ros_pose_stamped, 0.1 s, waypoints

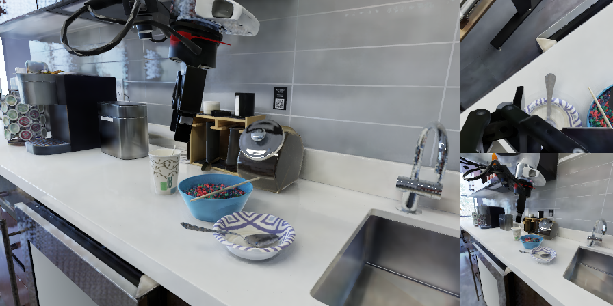R 345 -153 212, -14 13 -98, 73 68 -1, 89. Camera -10 -430 294, 86 45 -23, 46 -89 2
pose: {position: {x: 0.3454, y: -0.1528, z: 0.2122}, orientation: {x: -0.400, y: -0.912, z: -0.034, w: 0.090}}
gripper: {position: 0.0886}

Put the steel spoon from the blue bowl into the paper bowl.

pose: {position: {x: 0.3395, y: -0.1495, z: 0.2219}, orientation: {x: -0.393, y: -0.914, z: -0.038, w: 0.095}}
gripper: {position: 0.0874}
